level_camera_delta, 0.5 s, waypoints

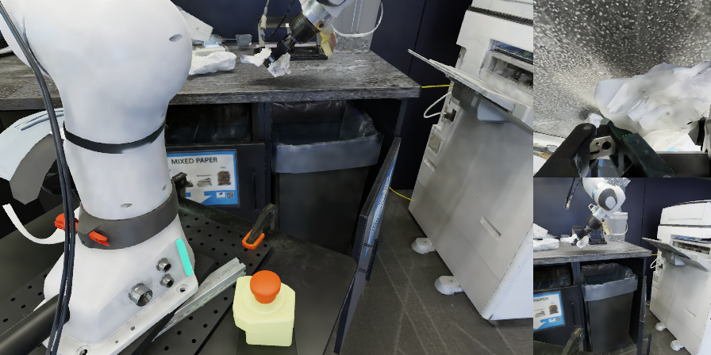R 10 272 1027, -66 72 20, -28 1 -96, 54. Camera 339, 0 56 83, 100 0 0

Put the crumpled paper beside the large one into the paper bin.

R547541379506509525461
